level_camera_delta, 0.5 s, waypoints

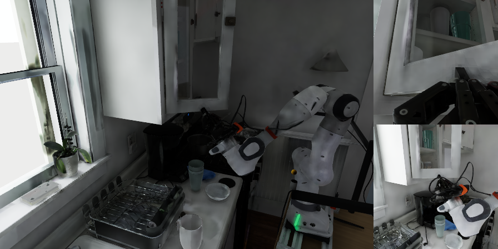R 80 358 1074, -54 -69 49, 68 -1 73, 0. Camera 879, 0 37 93, 100 0 0

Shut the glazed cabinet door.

R469498575491499493500
